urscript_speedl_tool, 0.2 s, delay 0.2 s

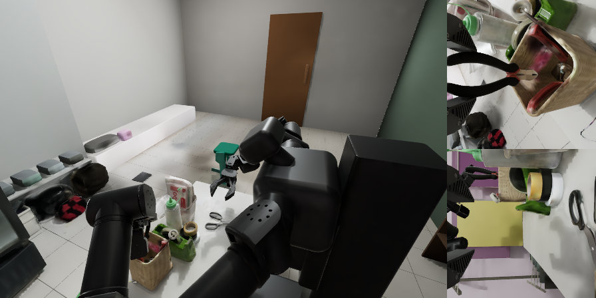R -23 650 784, -37 17 -91, 93 1 -37, 68. L -311 587 570, -22 72 66, -95 -1 -30, 65. Camera 836, 0 45 89, 100 0 0

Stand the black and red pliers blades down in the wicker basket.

speedl(in_tool([0.000, 0.000, 0.000, 0.00, 0.00, 0.00]), a=5) # right
rq_move(93) # right
speedl(in_tool([0.082, -0.002, 0.067, 0.01, 0.01, -0.01]), a=5) # left
rq_move(175) # left
